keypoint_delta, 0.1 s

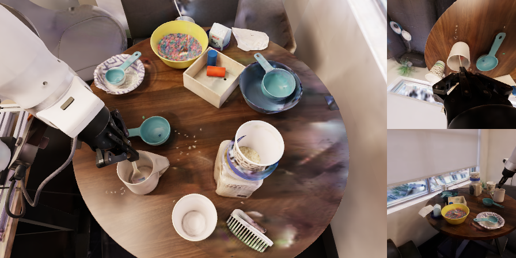R -123 486 187, 41 90 -15, -7 19 98, 3. Camera 619, 1 89 46, 100 -1 0

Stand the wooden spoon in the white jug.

R497504502505499501506497492
